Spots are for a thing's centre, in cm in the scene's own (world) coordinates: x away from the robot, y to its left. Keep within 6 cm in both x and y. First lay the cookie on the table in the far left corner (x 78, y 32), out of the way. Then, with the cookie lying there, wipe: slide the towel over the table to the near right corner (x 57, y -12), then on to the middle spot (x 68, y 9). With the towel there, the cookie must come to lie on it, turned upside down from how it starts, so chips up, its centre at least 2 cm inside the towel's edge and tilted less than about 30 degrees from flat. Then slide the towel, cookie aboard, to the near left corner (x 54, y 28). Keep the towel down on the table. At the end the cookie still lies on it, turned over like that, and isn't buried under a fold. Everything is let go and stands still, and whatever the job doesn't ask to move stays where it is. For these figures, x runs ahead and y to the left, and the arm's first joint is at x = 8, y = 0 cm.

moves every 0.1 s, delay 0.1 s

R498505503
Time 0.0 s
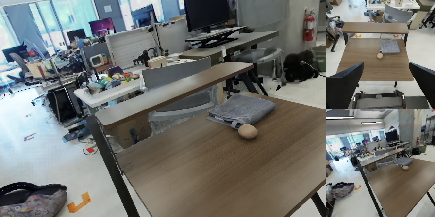C524 R573500338462565566586499551086

R497511505501500501500
R493523511503500502500
R490534516504500503500
R486546522506500504500
R484553525507500504500
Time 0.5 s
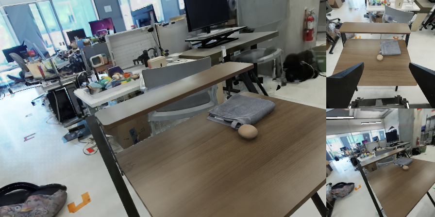C524 R570511343460561569586499551086

R483556526507500504500
R483555526506499504500
R483556526506499505500
R483556526507500505500
R483555526507500505500
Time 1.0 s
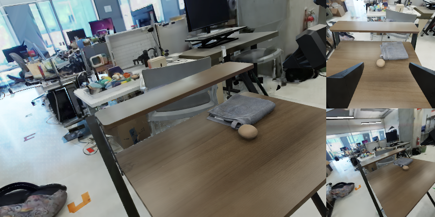C524 R561543358456549575586499551086

R482555527507499505500
R483555526507499505500
R483555526507500505500
R484547524506500504500
R486541521505500504500
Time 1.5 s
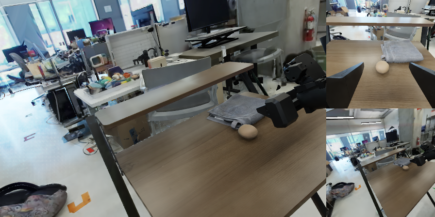C524 R553568370452538579586500552086

R491527515503500503500
R495517509502500502500
R497507504
R498501502
hold
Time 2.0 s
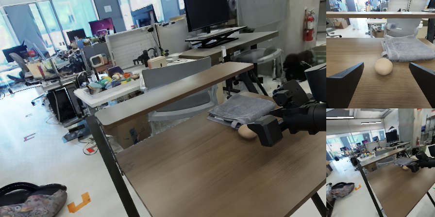C524 R550579375451533581586500552086

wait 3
R498503503501499500500
R496508505502499501500
R492516512504499502500
R489522517505500502500
R487522517505500502500
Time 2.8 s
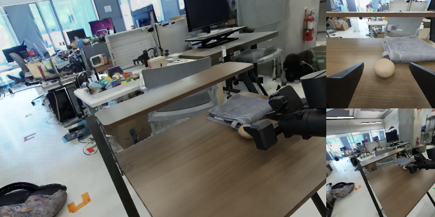C524 R548583378450529581585500552086

R489520517504500502500
R492513512503500502500
R495507508
R498503503
hold
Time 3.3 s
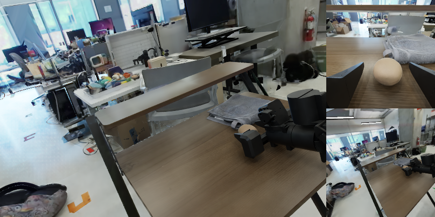C524 R544590385449524583585500552086

hold
hold
hold
R500500500501500500460
R500500500501500500460
R500499500500500500460
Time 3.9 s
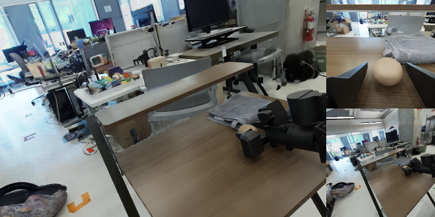C524 R544591385449523583585500552050

R500499500500500500481
R500500500500500500491
R500500500500500500492
R500500500500500500492
R500500500500500500492
R497494499
R496489499499499500490
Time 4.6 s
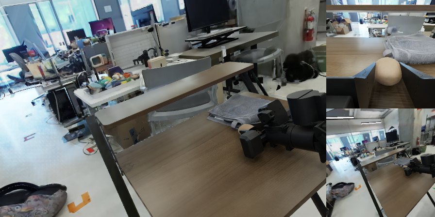C524 R543590385449523583585500552039

R490477498499498500490
R485468497498497499490
R473472495497496499490
R463481493496495498490
R451492490495493498490
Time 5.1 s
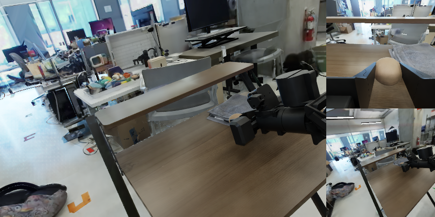C524 R533579382445528579582501557039

R443499489495491497490
R440503488494491497490
R440504488494491497490
R440503488494491497490
R440504488494491496490
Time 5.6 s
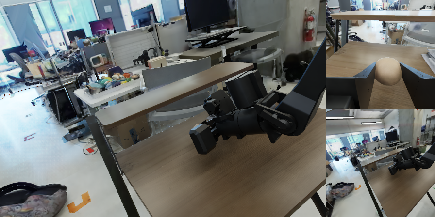C524 R507580377436537568573502568039

R441504488494492496490
R442504489495492496490
R451510490496493496490
R458514492496494497490
R472517495497496498490
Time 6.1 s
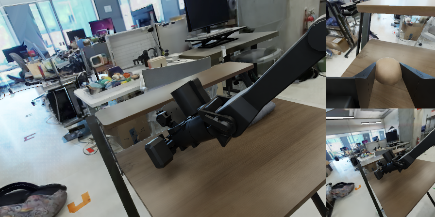C524 R480584371431547555564504577038

R482518496498497499490
R492513499
R497507499
R500503500500500500540
R500501500500500500540
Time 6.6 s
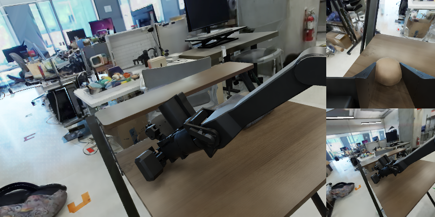C524 R474590369430550551561505579043

R500500500500500500538
R499499500501500500516
hold
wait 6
R502496497
R506492497499500499500
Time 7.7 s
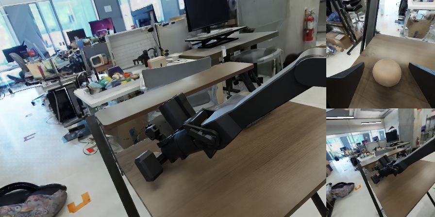C524 R474590369430550551561505579084

R512481493
R517472490498500498500
R526474496498502497500
R534479506498504497500
R545490521498507497500
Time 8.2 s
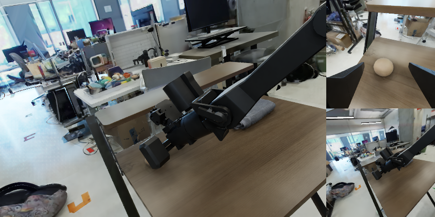C524 R482579366432553551563505578084

R551496531498509497500
R555500536498511497500
R556500537498511497500
R555500537498510497500
R554500536498510497500
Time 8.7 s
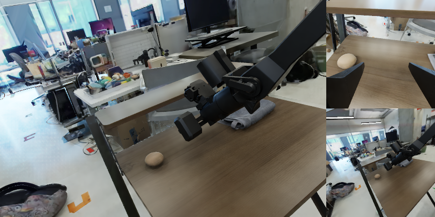C524 R507577382444558560575504566084

R556500537498511497500
R555500536497511497500
R555500537497510497500
R554500537498510497500
R552500535498510498500
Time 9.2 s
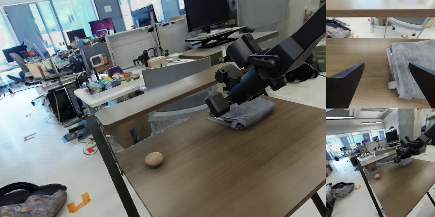C524 R535577400459563566586502551084

R550500533497509498500
R535499524498507499500
R523501515499504499500
R508501506
R503501502
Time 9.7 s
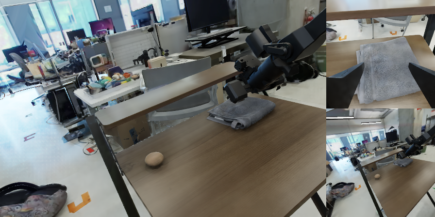C524 R552577413469566568591501541084

hold
hold
hold
R498506503
R497512507
R495523511
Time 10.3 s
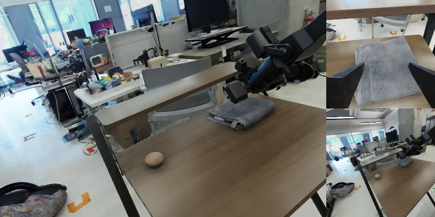C524 R552579414469566568591501541084

R495531513499501500500
R498528506
R502521500
R510511489499501499500
R517506480498502499500
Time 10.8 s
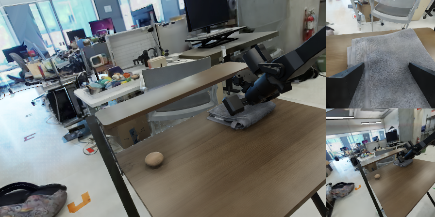C524 R551589416469566568591501540084

R526507469496503498500
R530507463496503498500
R532507460495503498500
R532506461496504499500
R532505461496504499500
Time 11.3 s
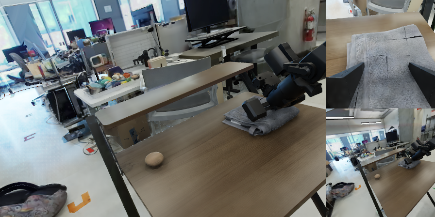C524 R564590400473570566593501536084

R532506460495503499500
R531506461495503499500
R531506462496504498500
R523505471497503499500
R516504479497501499500
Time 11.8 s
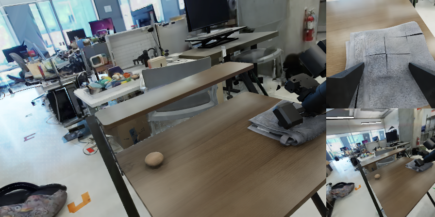C524 R580591381479574564595501530084

R508503489
R503503494
R501503498
R500502498
R501502498
R501502498
R500502499
hold
R495501499
R489501498
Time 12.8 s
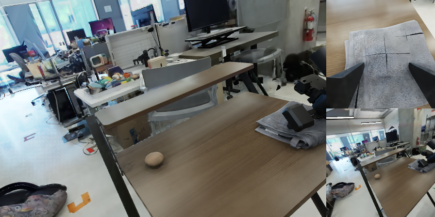C524 R582591379480575563595501530084

R475500499501500500500
R463499499502500501500
R454499498503500501500
R452499498503501501500
R450498499503500501500
